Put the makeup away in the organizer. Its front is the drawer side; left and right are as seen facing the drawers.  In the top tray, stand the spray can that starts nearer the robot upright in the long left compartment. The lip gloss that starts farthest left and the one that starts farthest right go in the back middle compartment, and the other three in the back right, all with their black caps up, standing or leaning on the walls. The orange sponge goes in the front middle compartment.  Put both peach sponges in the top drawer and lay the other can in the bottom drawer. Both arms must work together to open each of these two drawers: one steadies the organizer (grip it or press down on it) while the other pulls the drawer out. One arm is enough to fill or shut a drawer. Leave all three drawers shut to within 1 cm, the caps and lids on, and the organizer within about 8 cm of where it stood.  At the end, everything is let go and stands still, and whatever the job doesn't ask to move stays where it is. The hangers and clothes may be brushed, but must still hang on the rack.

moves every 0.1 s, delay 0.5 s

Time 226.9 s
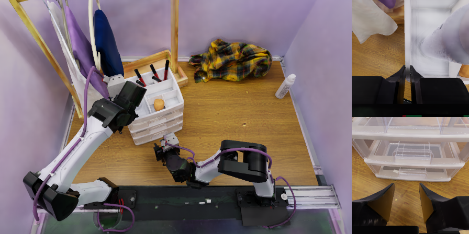C561 R482722346457511589590501544049 L450681355474570566593500537008

R504507504502503500500 L501503499
R504511505502503498500 L501503499
R505512505502503498500 L501503499
R505511505501503498500 L501503499
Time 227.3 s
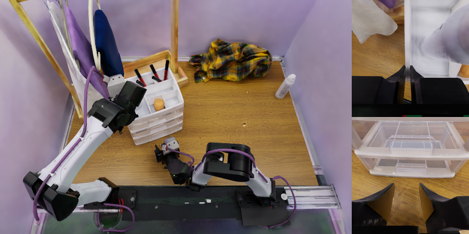C561 R482728346458508590590500543049 L450681355474570566593500537008

R505508504501503498500 L501503499
R505505503 L501503499
R504504502 L501503499
R505504501 L501503499
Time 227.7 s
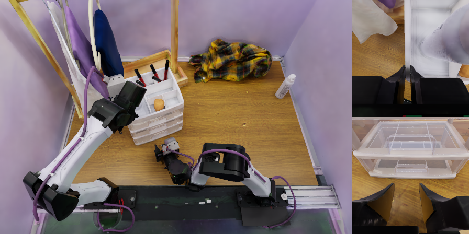C561 R482730347459505591591500541049 L450681355474570566593500537008

R505505500 L501502499
R506506500 L501503499
R506506500 L501503499
R505506500 L501502499
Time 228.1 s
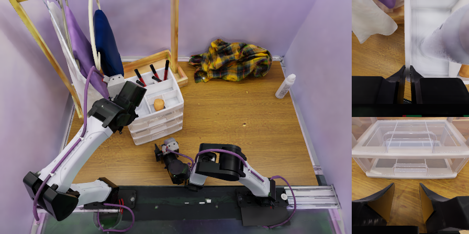C561 R482731348460504591591501540049 L450681355474570566593500537008

R504506500 L501502499
R504505499 L501503499
R503504499 L501503499
R503504499 L501502499
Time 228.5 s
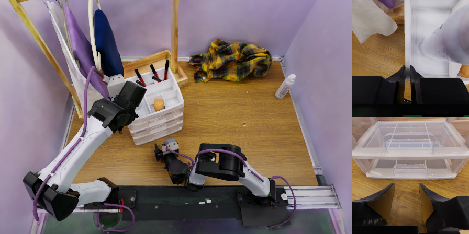C561 R482731349460504592592500540049 L450681355474570566593500537008

R502504499 L501503499
R502504499 L501503499
R502504499 L501503499
R502503499 L501503499
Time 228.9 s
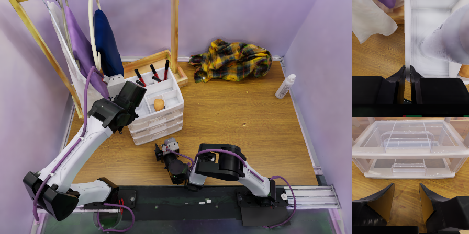C561 R482731349461504592592500539049 L450681355474570566593500537008

R502502499 L501503499
R501502499 L501503499
L501503499
L501503499
L501503499
